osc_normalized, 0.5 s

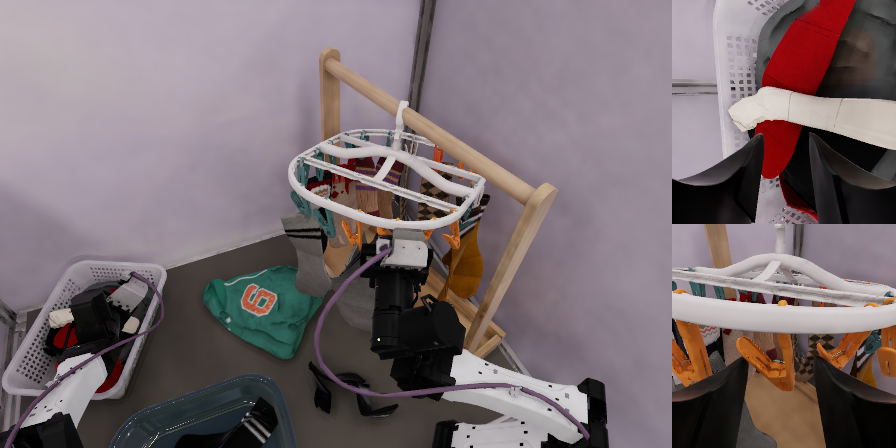R 269 -273 463, 86 -46 20, -47 -88 1, 50. L 555 311 135, 85 10 -52, -35 -62 -70, 35. Camera -121 -16 1013, 62 -24 -74, -38 -93 -1

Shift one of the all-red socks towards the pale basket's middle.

[0.000, 0.000, 0.000, 0.000, 0.000, 0.000, -0.17, -0.111, 0.045, 0.091, -0.274, 0.051, 0.475, -0.08]
